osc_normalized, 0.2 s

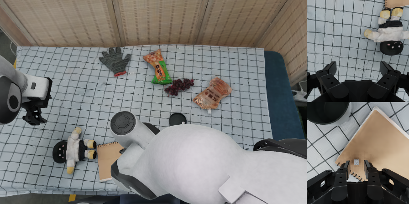R 300 64 46, 1 -1 -100, -79 61 -1, 28. L 390 385 193, 0 0 -100, -100 -5 0, 85. Camera 154 -18 874, 38 1 -93, 4 -100 0

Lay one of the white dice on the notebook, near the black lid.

[0.004, 0.010, -0.048, 0.000, 0.000, 0.000, 0.34, 0.000, 0.000, 0.000, 0.000, 0.000, 0.000, -1.00]
